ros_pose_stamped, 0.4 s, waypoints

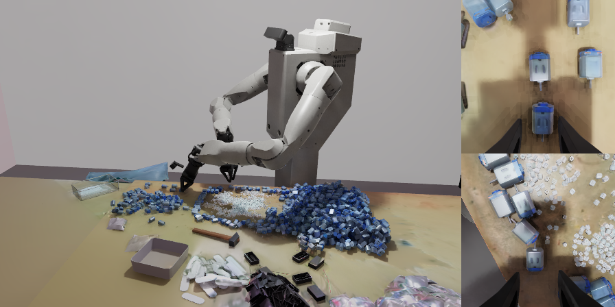R 369 10 54, -11 14 -98, 75 66 1, 34. L 602 -37 23, 39 -19 -90, -45 -89 0, 32. Camera 1007 1761 871, -32 -88 -34, -94 34 0
right_pose: {position: {x: 0.3689, y: 0.0098, z: 0.0538}, orientation: {x: -0.412, y: -0.907, z: -0.039, w: 0.078}}
right_gripper: {position: 0.0345}
left_pose: {position: {x: 0.6022, y: -0.0368, z: 0.0235}, orientation: {x: 0.949, y: -0.228, z: 0.215, w: 0.049}}
left_gripper: {position: 0.0324}

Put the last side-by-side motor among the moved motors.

right_pose: {position: {x: 0.3664, y: 0.0062, z: 0.0275}, orientation: {x: -0.411, y: -0.907, z: -0.037, w: 0.080}}
right_gripper: {position: 0.0341}
left_pose: {position: {x: 0.5974, y: -0.0247, z: 0.0667}, orientation: {x: 0.946, y: -0.235, z: 0.217, w: 0.053}}
left_gripper: {position: 0.0334}
